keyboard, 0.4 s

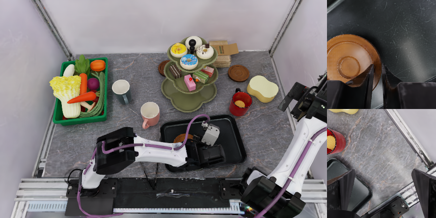R 435 687 367, 39 75 53, 80 1 -60, 92. L 103 896 326, 21 69 69, 89 14 -42, 12. Camera 940, -4 86 50, 100 5 0

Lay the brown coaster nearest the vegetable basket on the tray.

L> f7 x12
